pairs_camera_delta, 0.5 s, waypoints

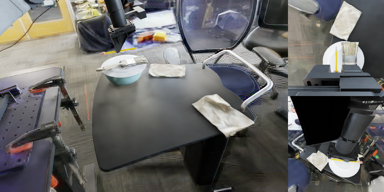R -112 -193 727, 23 73 64, 30 57 -76, 5. Camera 422, -7 -78 -62

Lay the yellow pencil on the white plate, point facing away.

position x=+1 y=+8 z=+7 rotation rx=+0.0 ry=+0.3 rz=+0.0 grip=-5
